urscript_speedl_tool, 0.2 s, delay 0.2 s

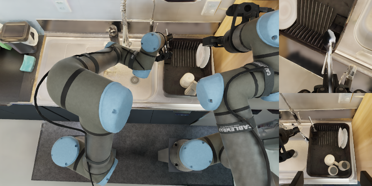R 284 606 385, 0 89 46, 100 1 -3, 88. L 120 900 594, 26 81 53, -90 40 -17, 9. Camera 1204, -1 95 31, 100 1 0

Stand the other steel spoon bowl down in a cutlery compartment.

speedl(in_tool([0.000, 0.000, 0.000, 0.00, 0.00, 0.00]), a=5) # right
rq_move(0) # right
speedl(in_tool([-0.032, -0.079, 0.243, -0.22, -0.61, 0.80]), a=5) # left
rq_move(255) # left
